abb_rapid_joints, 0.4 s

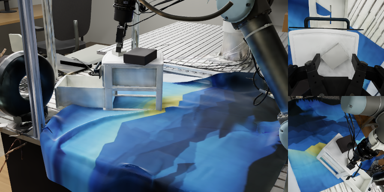R joints -13 -54 41 -82 -84 -39, 764 -31 227, 11 7 -99, 46 -89 -1, 73. Camera 33 1107 564, 44 -82 -37, -88 -48 1
MoveAbsJ [-12.6,-54.3,41.5,-82.0,-84.3,-38.5], vmax, fine, tool0;
g_MoveTo 72.5;

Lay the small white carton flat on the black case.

MoveAbsJ [-12.6,-54.9,42.8,-83.0,-84.3,-38.5], vmax, fine, tool0;
g_MoveTo 71.9;
